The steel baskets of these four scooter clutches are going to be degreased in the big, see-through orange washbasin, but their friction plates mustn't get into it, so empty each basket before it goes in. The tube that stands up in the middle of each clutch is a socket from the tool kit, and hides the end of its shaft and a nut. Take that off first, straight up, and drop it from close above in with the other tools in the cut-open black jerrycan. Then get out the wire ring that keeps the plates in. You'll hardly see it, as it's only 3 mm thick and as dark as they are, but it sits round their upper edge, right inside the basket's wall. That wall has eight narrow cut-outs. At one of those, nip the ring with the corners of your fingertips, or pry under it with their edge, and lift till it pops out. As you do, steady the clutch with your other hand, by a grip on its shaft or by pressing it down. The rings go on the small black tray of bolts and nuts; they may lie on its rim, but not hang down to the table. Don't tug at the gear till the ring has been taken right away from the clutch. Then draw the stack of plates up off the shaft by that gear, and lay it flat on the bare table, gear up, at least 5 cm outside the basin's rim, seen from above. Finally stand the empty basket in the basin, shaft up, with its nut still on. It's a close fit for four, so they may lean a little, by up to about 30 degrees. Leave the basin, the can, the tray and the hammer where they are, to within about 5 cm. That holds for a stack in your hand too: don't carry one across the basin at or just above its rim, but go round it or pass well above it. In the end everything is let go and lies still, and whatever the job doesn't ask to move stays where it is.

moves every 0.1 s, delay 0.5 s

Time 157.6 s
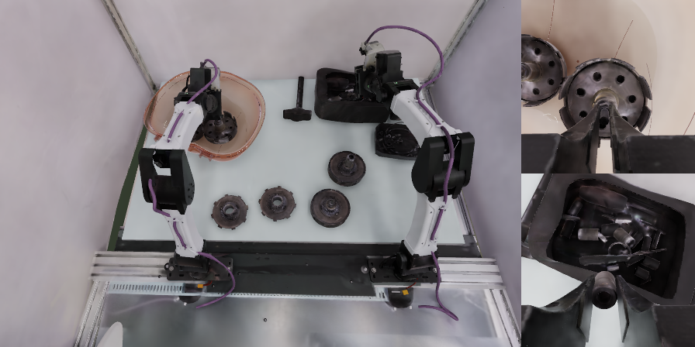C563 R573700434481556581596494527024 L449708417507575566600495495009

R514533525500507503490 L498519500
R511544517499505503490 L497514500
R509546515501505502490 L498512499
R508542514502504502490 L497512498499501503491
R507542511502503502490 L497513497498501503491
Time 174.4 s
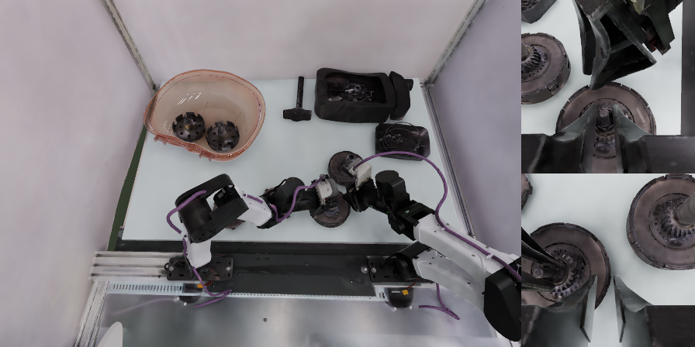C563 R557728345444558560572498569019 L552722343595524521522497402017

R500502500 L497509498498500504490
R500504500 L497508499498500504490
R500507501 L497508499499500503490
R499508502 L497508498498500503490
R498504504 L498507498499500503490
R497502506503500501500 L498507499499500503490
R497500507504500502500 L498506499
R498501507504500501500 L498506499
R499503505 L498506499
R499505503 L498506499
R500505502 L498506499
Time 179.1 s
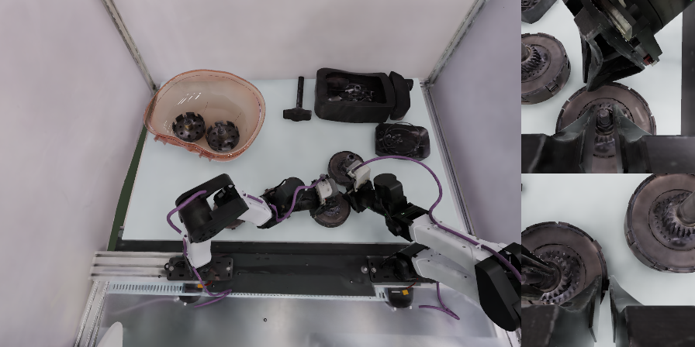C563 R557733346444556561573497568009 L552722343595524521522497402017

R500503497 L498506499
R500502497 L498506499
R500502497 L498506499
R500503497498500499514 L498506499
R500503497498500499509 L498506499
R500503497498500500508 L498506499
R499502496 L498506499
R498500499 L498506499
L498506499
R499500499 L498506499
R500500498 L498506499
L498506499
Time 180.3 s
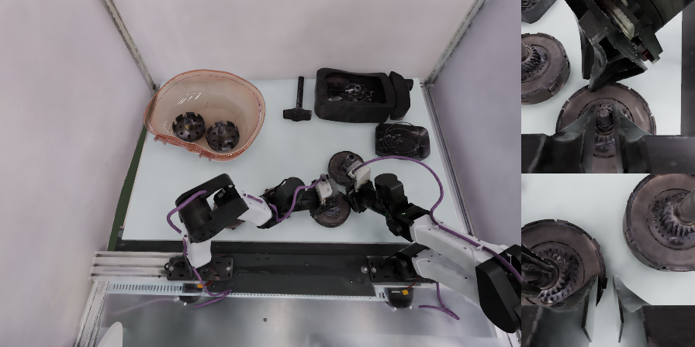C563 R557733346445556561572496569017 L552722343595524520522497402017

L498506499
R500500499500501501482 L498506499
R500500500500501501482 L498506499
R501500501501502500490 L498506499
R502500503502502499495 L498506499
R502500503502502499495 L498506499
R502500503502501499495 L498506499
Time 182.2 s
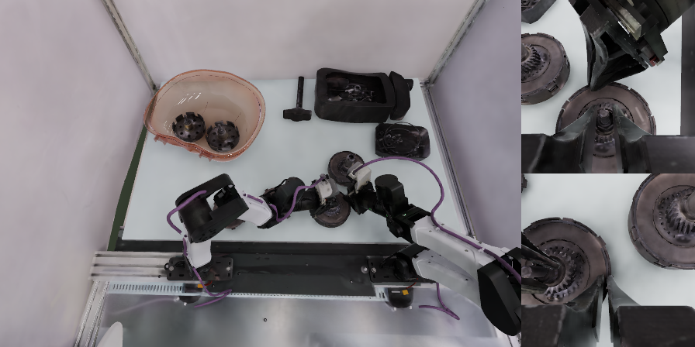C563 R557733345443556560572499569005 L552722343595525520522497402017

L498506499
R501494501 L498506499
R500487502 L498506499
R500481503 L498506499
R499479504 L497506499
R498474506 L497506500
R495468509 L496506501
R494465511504500502495 L495506502
R493460514506500503495 L494506504
R492461516507500504495 L494506505500497502490
R492461517509500505495 L494506506500497502490
R492463518510500506495 L493506507500496502490
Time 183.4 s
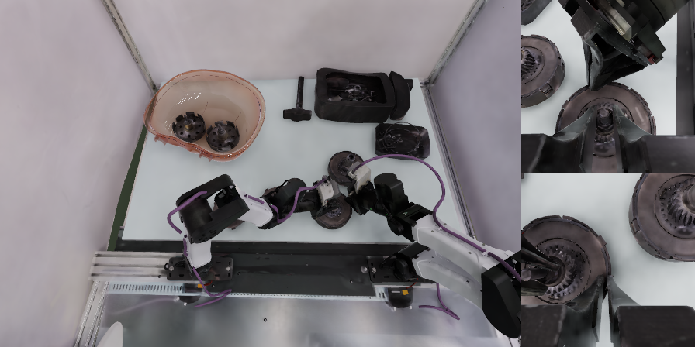C563 R558732343446562557573500569005 L553722341595525518520497402017

R492465518510500506496 L494506507500496502490
R492466518510500506496 L494506507500496502490
R491466518510500506496 L494506507500496502490
R491468518510500505496 L494506506500497502490
R492473517510500505496 L494506506500497502490
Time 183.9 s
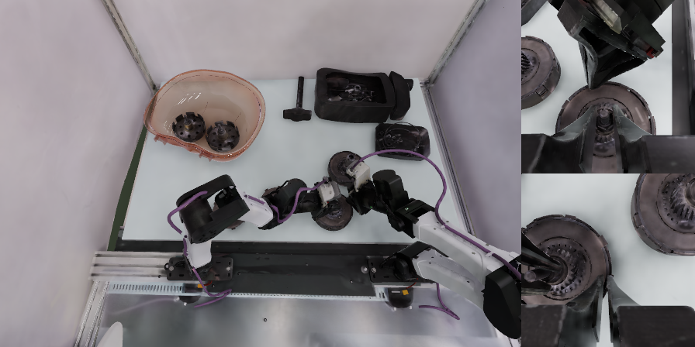C563 R558731342448566554572501569005 L554722340596525516518496402017

R493479516509500505496 L494506506500497502490
R494485512507500504496 L494506506500497502490
R495488510506500503496 L494506506500497502490
R496490508505500503496 L494506506500497502490
R497493506504500502496 L494506506500497502490
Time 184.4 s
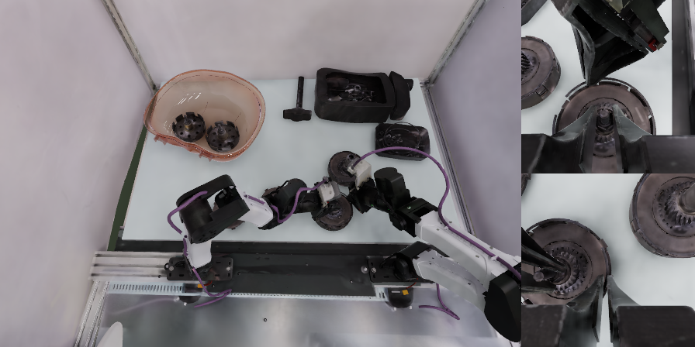C563 R558727342447564555572500569005 L554722340596525516518496402017

R498496503 L494506506500497502490
L494506506500497502490
L494506506500497502490
R500502499 L494506506500497502490
R500502499 L494506506500497502490
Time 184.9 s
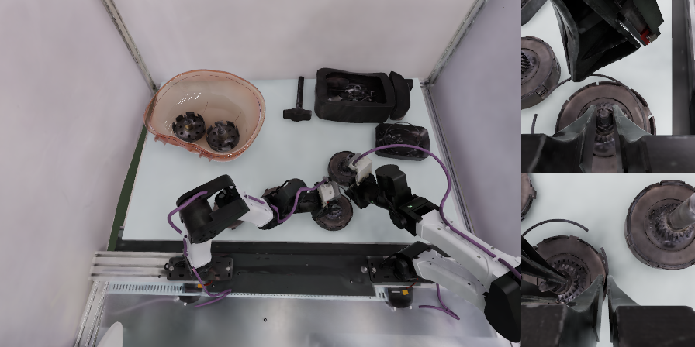C563 R557723346445559559573498569005 L554722340596525516518496402017

R500502499 L494506506500497502490
R500502498 L494506506500497502490
R500502498 L494506506500497502490
R501502499 L494506506500497502490
R501502499 L494506506500497502490
R501502499 L494506506500497502490
R500502499 L494506506500497502490
R501502499 L498502502500497502520
R501502499 L503499498500497502520
R501502499 L502497499500497502519
R501502499 L501495504500496501500
R501502499 L504476501502498497500
R501502499 L501467501502498497500
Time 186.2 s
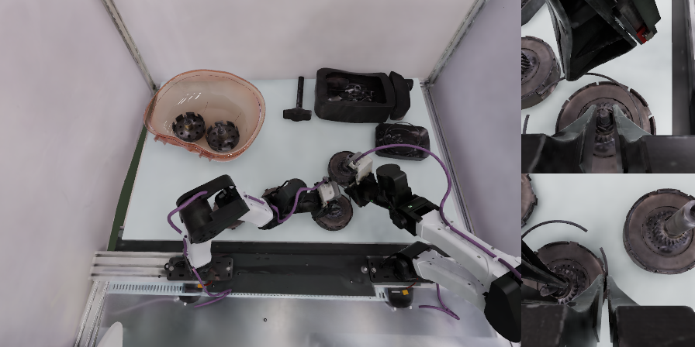C563 R556722347445558560573498569004 L554722340596525516518496402017

R501502499 L496454499501498498500
L494441496501500498500
L498435495502502496500
L500422494503503495500
L511425496505504490500
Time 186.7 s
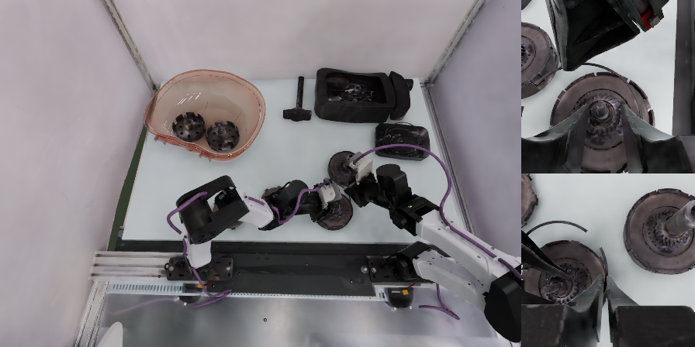C563 R556722346445558560573498569004 L552726340593531519521495402035

L518431498507505486500
L514428498506505488500
R501499498 L508422496505504492500
R501499498 L513417498507505489500
R501499498 L520419500509505483500
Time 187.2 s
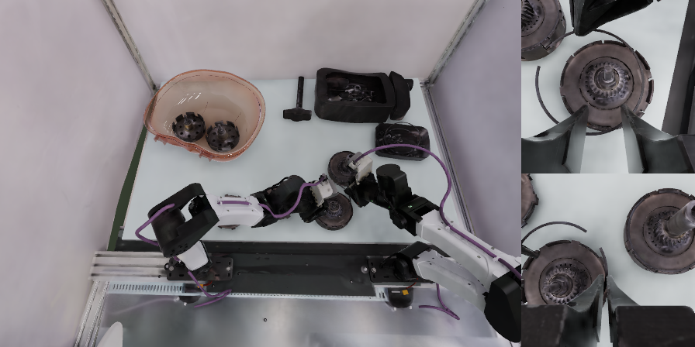C563 R556722346445558560572498569004 L542723339585549522529493404035

R501497498 L514425498507505487500
R502488495 L512433497505505490500
R502488495 L517430498506505487500
R501487497 L523429501508505481500
R501480498 L522433500508505482500
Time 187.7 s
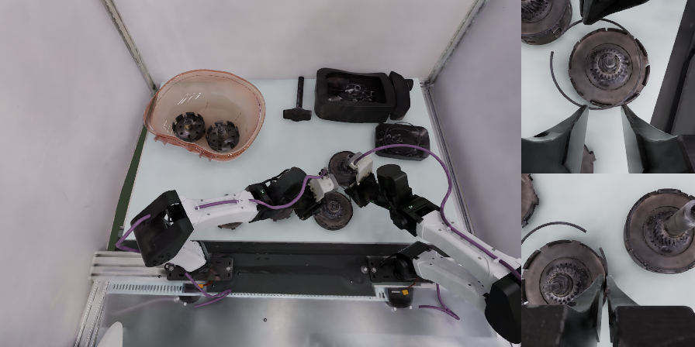C563 R556722346444557560572498569004 L536716338578558522531494405035

R504471495 L524437500508505481500
R506459493501501500496 L527435502509505480500
R505465495 L531434503510506477500
R504480496 L532434503510506477500
R504497497496501499496 L534434503510506476500
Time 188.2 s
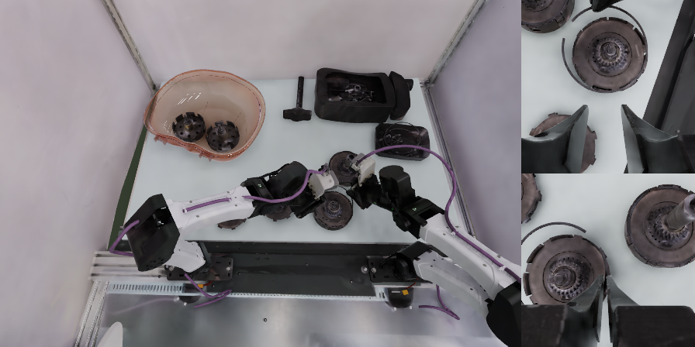C563 R557721344445558559572498569004 L532713337572566521533494406035

R503501498496501499496 L534433504510506475500
R508490503498503499496 L533438504510506476500
R514480506500505500496 L528452502508506480500
R523476514501507500496 L523470501506504486500
R528480519501508500496 L517484502504503491500
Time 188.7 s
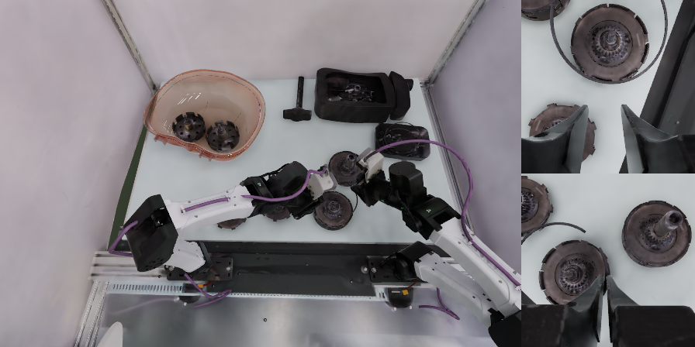C563 R558710342444555562573497569004 L530713336570569520534494406035

R531487522499507500496 L514492504502501496500
R530490524499506500496 L513497504501500499500
R529491526500505500496 L515507506498498507514
R528489526501505501496 L516518506496497514514
R527486528502505501496 L515527507493495521521
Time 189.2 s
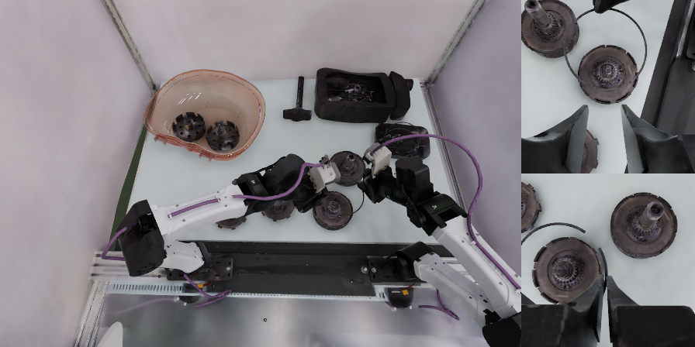C563 R564706345450557565578498562004 L536699337580556522530495405035

R528485530503505501496 L510535506492493525512
R528482532505505500496 L506539506491491528514
R529483533505505500496 L502540505491490529506
R530486533506506500496 L501540505490490530505
R531488534506506500496 L499540504490490531500
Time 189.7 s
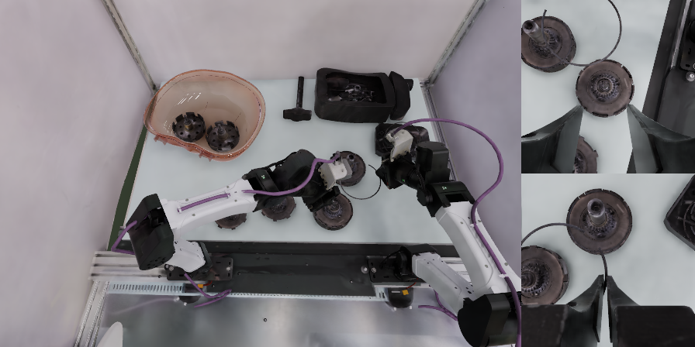C563 R578706355462561569587500549004 L543697338580557519527495404050

R531492534506507500496 L497539504491490531500
R532494536506507500496 L494539502491491531500
R532495537506507500496 L488534499492492527500
R534496537506508499496 L484528498494493523500
R534495538507508499496 L480520497496493517500
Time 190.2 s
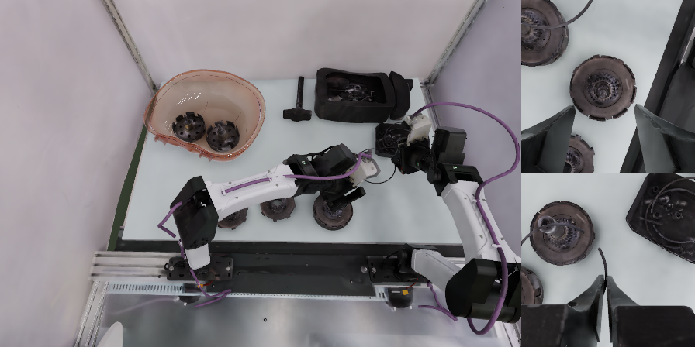C563 R591704365471562573593501537004 L552706340562577516532494405065

R536495538507509499496 L481513498498494513500
R538495538506510499496 L484511499499495509500
R539495538506511499496 L487510500500496508500
R538497537506511499496 L489511501500496507500
R537500535506511499496 L489510501500496507500
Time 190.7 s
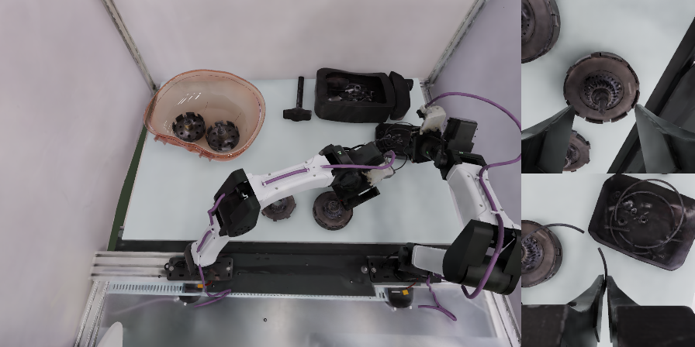C563 R603708376480563575597501525004 L556715341541591510538494408065

R533507531505509499496 L491510501500497506500
R530512529505508499496 L494508501500498504500
R524519525505505499497 L497504501
R519521521506504499497
R514513517506502499497
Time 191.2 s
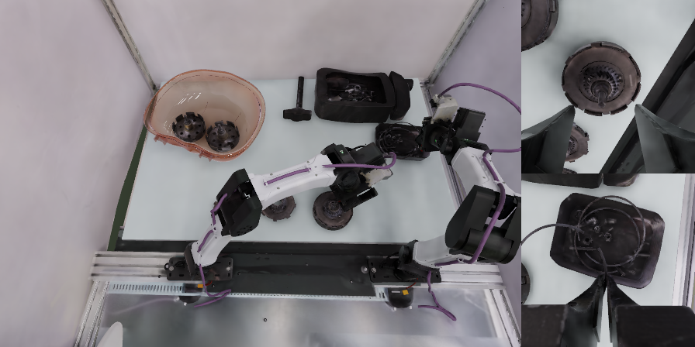C563 R616712387490562578599500513004 L553716341536593510540494408065

R510513513506502499496
R507516508504501500497
R505521505
R504520502
R502517501
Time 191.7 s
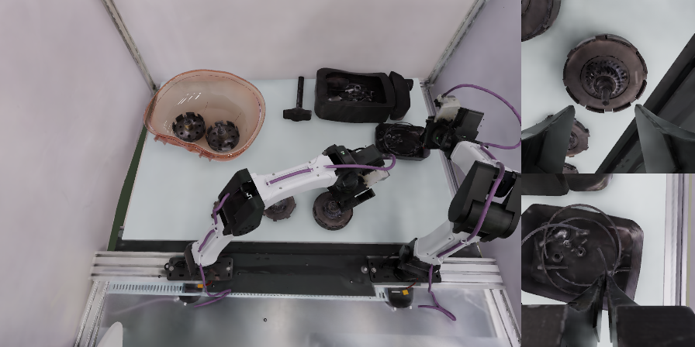C563 R624721395495562578600499506004 L551718341531594511542496409065

R501513502
R501513502
R500514501
R500513499
R499512499
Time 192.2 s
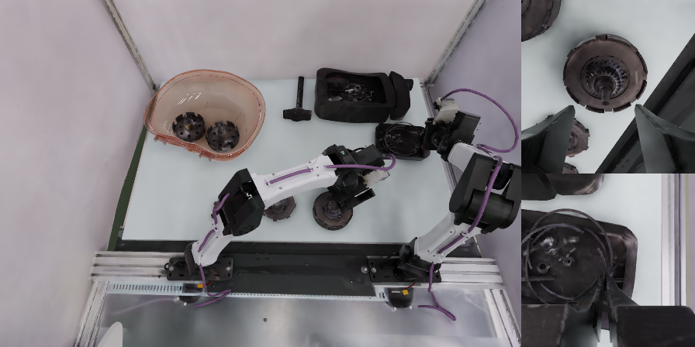C563 R627727397497560580600498505004 L551718341531594511542496409065

R499512498
R499511498
R498510498
R498509497500500502514
R498509497500500502509
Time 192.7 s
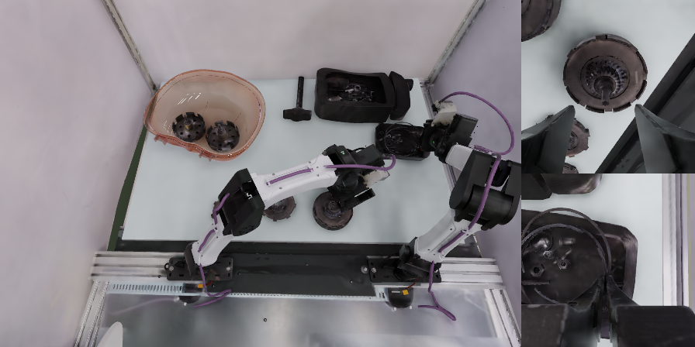C563 R627729398497559581600498505004 L551718341531594511542496409065

R498509497500500502507
R499508498
R498507498
R499503499
hold
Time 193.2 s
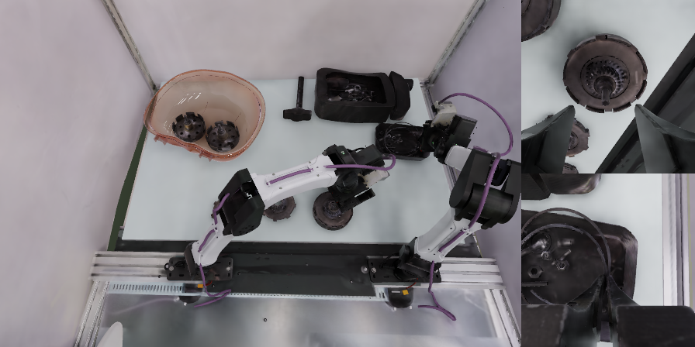C563 R628730398498558581600497505009 L551718341531594511542496409065

hold
hold
hold
hold
R500491500 L500506500
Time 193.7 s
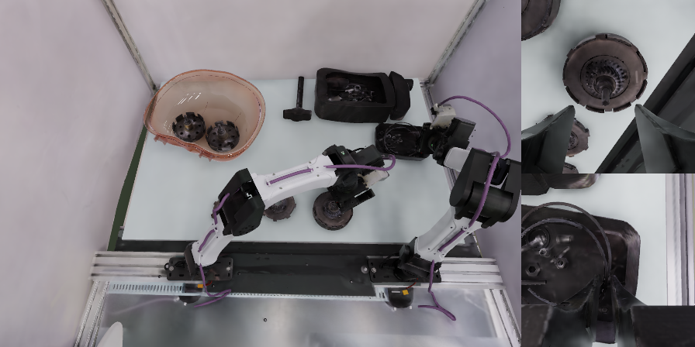C563 R627732398497558581600498505012 L551719341531594511542496409065

R500482500 L500512500
R500467500 L500520500
R500451501 L502521501
R502437504 L504521501
R503436505503500498500 L505522502
R501445502 L506525502502500497500
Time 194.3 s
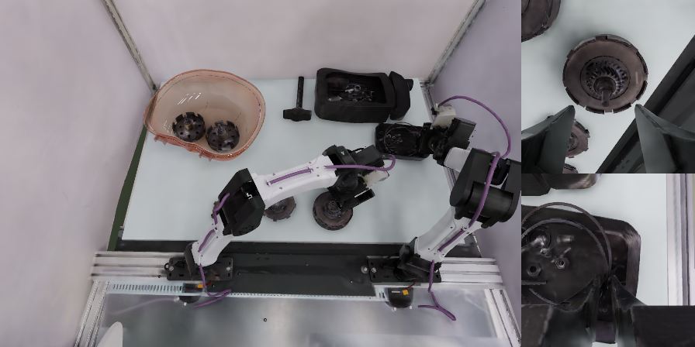C563 R627732398497558581600499505012 L550720341531595511542496409065

R499466498 L506523502
R498480496 L506519503
R499485497 L507512503
R500484500 L506508503
R501481502 L504506502500500499493
